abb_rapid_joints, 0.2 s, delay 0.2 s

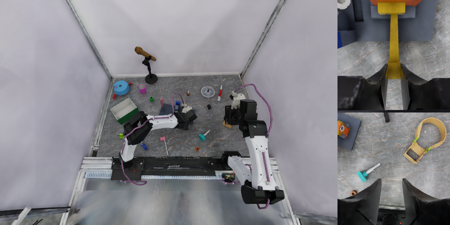R joints -1 46 58 -57 -4 -3, 212 -294 237, 71 6 -70, 9 -100 0, 37. L joints -60 116 77 -28 -22 -40, 255 -51 32, 50 -13 -86, -27 -96 0, 18. Camera -173 0 971, 50 5 -87, 1 -100 -5
T_ROB_R: MoveAbsJ [-0.8,45.8,58.3,-57.0,-4.0,-3.5], vmax, fine, tool0;
T_ROB_R: g_MoveTo 37.1;
T_ROB_L: MoveAbsJ [-59.7,115.5,77.0,-27.8,-21.8,-39.6], vmax, fine, tool0;
T_ROB_L: g_MoveTo 17.8;

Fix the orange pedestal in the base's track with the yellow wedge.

T_ROB_R: g_MoveTo 36.8;
T_ROB_L: MoveAbsJ [-58.3,117.4,79.9,-28.6,-21.1,-38.2], vmax, fine, tool0;
T_ROB_L: g_MoveTo 0.0;
